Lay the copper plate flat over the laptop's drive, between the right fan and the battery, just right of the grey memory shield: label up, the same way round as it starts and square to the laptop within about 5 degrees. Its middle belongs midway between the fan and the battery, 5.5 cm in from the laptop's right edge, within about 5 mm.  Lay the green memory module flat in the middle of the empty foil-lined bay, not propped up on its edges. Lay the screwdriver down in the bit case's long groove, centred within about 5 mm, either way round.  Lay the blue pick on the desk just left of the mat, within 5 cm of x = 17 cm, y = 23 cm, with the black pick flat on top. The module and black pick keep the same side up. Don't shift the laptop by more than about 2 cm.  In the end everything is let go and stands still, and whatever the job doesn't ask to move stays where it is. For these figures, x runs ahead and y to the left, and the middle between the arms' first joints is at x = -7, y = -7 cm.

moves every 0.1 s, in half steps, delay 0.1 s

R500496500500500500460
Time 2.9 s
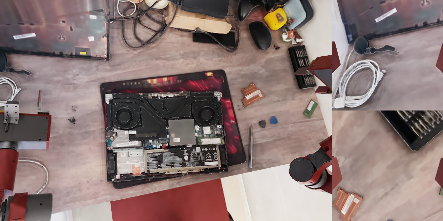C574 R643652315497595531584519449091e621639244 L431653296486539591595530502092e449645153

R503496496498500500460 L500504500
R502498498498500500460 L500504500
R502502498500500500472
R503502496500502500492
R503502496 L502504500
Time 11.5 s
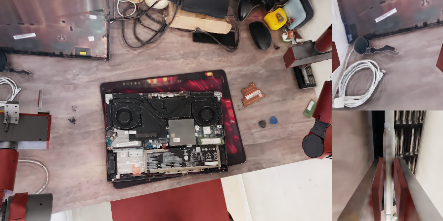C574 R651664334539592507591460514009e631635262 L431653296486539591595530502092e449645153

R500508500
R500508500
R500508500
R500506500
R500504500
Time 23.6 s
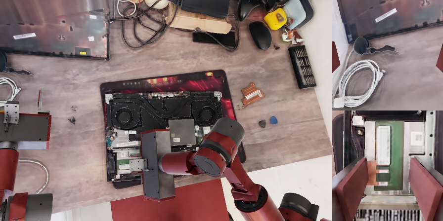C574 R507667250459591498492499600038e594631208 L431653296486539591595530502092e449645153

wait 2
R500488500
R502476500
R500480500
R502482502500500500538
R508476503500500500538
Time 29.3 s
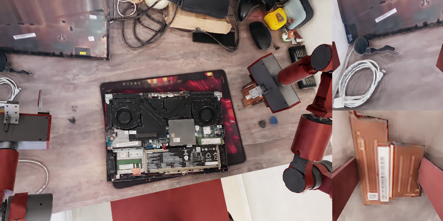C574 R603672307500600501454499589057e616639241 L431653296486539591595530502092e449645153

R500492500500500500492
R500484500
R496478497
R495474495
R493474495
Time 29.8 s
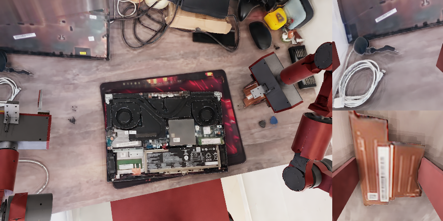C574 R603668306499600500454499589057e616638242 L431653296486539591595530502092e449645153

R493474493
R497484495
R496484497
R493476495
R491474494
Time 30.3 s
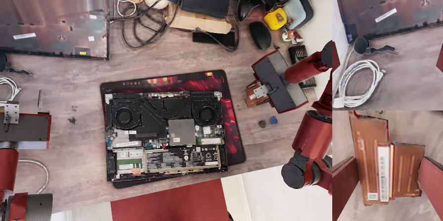C574 R602662304499600500454499589057e615637244 L431653296486539591595530502092e449645153

R493474495
R496484497
R500496500
hold
hold
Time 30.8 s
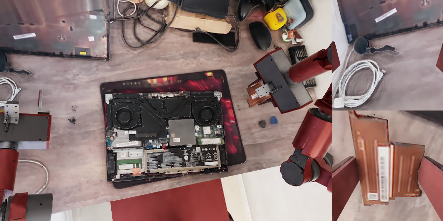C574 R601658304499600501454499589057e613636245 L431653296486539591595530502092e449645153

hold
R493500495500502500490e497500495
R479502482500506498490e492502486
R459504466498510498490e486502475
R444506451498516498490e478502464
R432504439500518498490e476502455
R423502429500520500490e472502450
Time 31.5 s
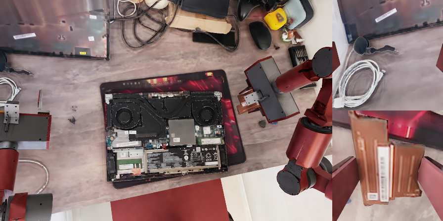C574 R589659294501600501466500594057e609636238 L431653296486539591595530502092e449645153

R420500423500522500490e471500446
R421496421500522500490e471498446
R427494422500520500490e475496449
R434492425502518502490e478496453
R447490436502516502490e483496460
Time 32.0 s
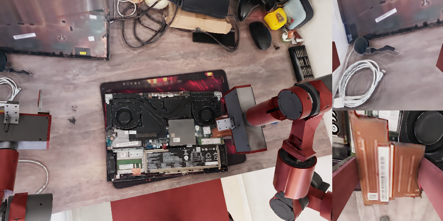C574 R570658275501600501485499599057e603636227 L431653296486539591595530502092e449645153

R460492452500512502490e485494471
R476496473500506502490e491496482
R492498490e497498493
hold
hold
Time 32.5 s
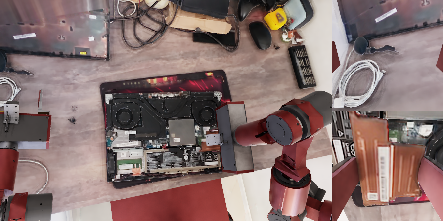C574 R563657266500600501492499600057e600635221 L431653296486539591595530502092e449645153

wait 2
R501510506
R501518514
R503520515
R504516513
R504514511
R502514511
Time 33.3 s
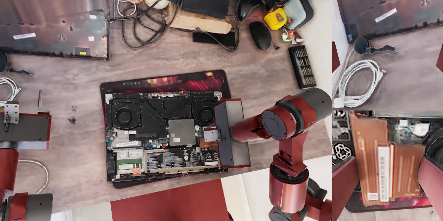C574 R563661269499600501492499600057e601636221 L431653296486539591595530502092e449645153

R502514511
R501508506
R502508502
R502512502
R502510502
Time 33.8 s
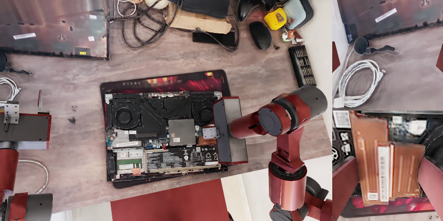C574 R563664271499600501492499600057e602637221 L431653296486539591595530502092e449645153

R500506500
R500506500
R500506500
R500502500500500500514
R500500500500500500511
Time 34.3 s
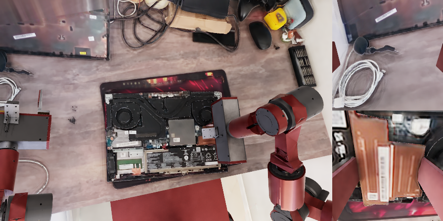C574 R563665271499600501492499600066e603637221 L431653296486539591595530502092e449645153

hold
hold
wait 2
R502488500
R500476500
R500480500
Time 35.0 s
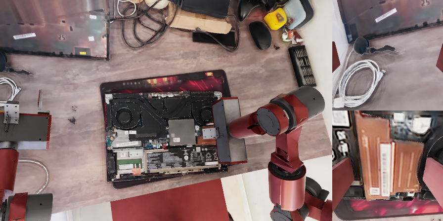C574 R564664271499600501492499600067e603637221 L431653296486539591595530502092e449645153

R502486500500498500492
R504488503500498500492
R502492502500500500484
R500498500500500500486
hold
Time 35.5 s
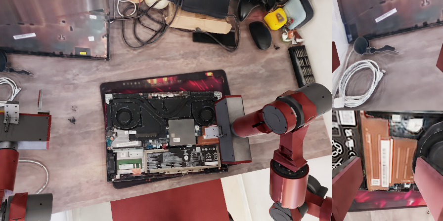C574 R564661271499600501492499600048e602636223 L431653296486539591595530502092e449645153

hold
hold
R513498506e504502501
R549494523504498503500e518508501
R588490540509496506500e534516502
R620486546511496506500e544520502
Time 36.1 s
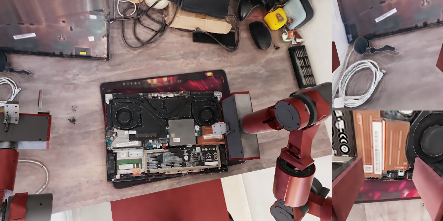C574 R571659275497600503489497599047e604637223 L431653296486539591595530502092e449645153

R631484542512498502500e546520502
R614486531513500498500e542516502
R574490515509500497500e529512499
R530498503e513504498
R506502501
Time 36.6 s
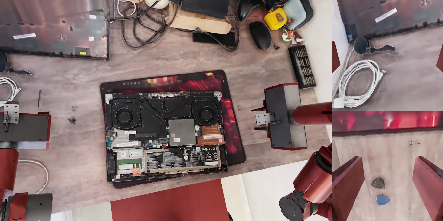C574 R598656283496599513488487598047e614641224 L431653296486539591595530502092e449645153

hold
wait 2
R514508502e504502499
R549528511494498497500e518506499
R587550514487496496500e530510501
R609560514485496495500e538510501
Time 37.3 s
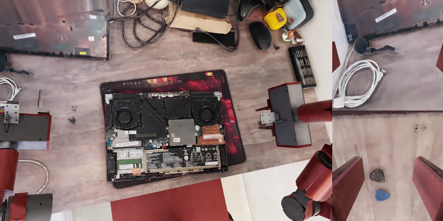C574 R608662285498600508485492599047e617642224 L431653296486539591595530502092e449645153

R603554506486496498500e537510498
R569534500492498499500e525506498
R526512501e511502498
R504502501
hold
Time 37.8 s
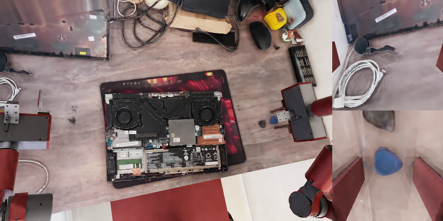C574 R623670286500600501484499599047e623644223 L431653296486539591595530502092e449645153

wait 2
R500506500500496500500
R500512500500494500500
R500510500
R500508500500498500500
R500506500
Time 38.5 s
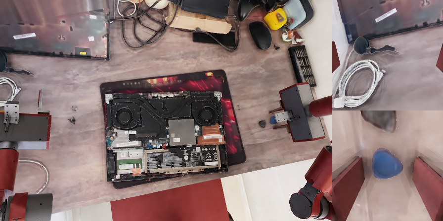C574 R623671286500600501481499598047e623644222 L431653296486539591595530502092e449645153

R500504500
R500504500500498500495
R500502500500498500495
R502502500500500500490
R502498498498500500490
